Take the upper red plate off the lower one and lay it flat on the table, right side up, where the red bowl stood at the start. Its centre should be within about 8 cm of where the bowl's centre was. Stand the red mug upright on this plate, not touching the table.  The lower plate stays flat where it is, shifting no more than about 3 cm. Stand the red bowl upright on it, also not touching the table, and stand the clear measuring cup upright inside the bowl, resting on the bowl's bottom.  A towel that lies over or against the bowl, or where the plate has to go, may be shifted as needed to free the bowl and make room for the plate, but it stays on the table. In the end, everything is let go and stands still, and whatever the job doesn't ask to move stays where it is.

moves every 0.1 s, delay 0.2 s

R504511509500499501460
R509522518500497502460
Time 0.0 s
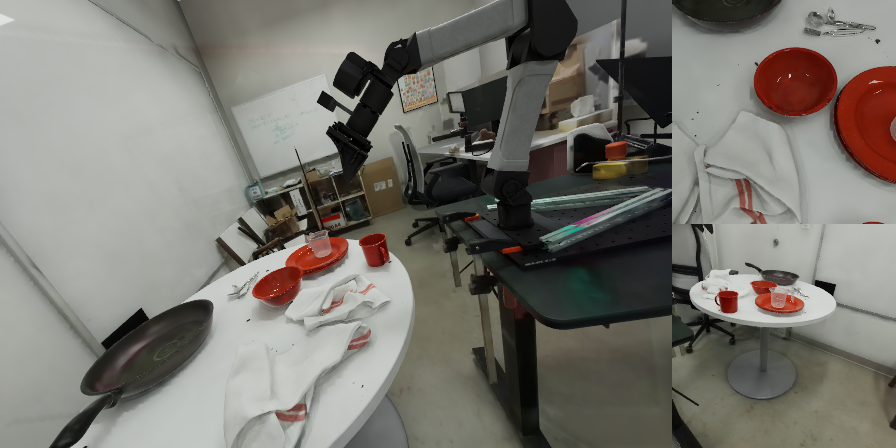C517 R498526395426567509513502599074

R512526516500497500475
R517539516499495496500
R516542516499493498508
R519544519499493498500
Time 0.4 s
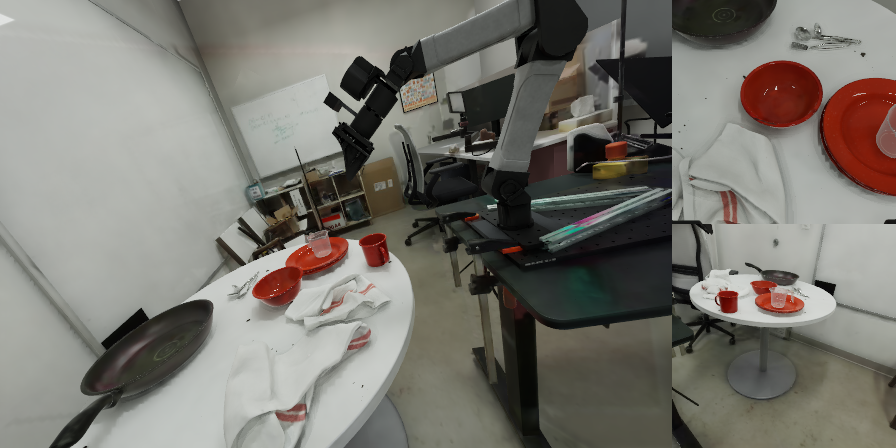C517 R499527401422562510514501599031

R520546518498491498500
R518545517498490499500
R518545516498490499500
R519546514498489499500
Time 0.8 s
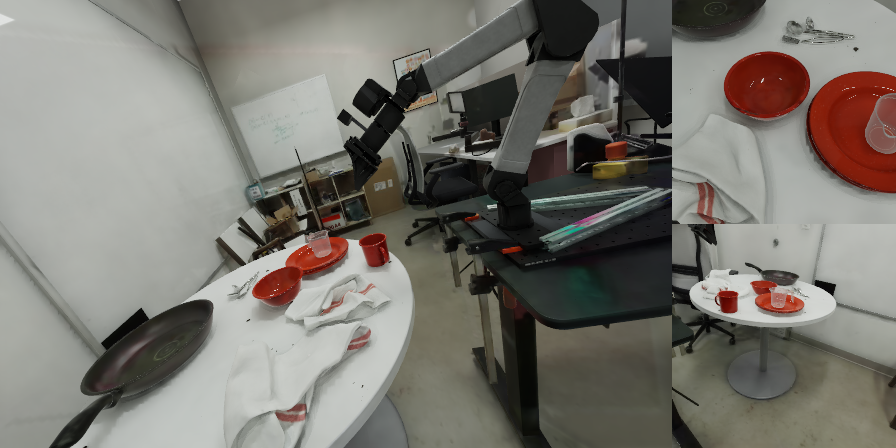C517 R503536410420559509512501599034

R519546514498489500500
R518547513497490499500
R518551513496489498500
R518552512496489498500
